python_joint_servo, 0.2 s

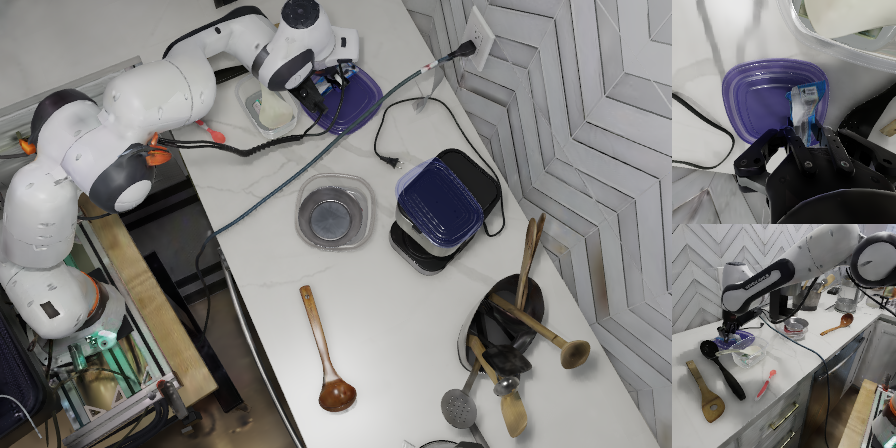R joints 6 28 5 -94 -1 137 -1, 725 133 31, 21 6 -98, -20 98 2, 34. Camera 322 -525 1366, 16 25 -95, 84 -54 0
arm.servo_j([0.105, 0.486, 0.082, -1.648, -0.025, 2.389, -0.017])
arm.gripper.move(0.034)

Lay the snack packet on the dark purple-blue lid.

arm.servo_j([0.116, 0.480, 0.075, -1.681, -0.053, 2.437, -0.022])
arm.gripper.move(0.000)
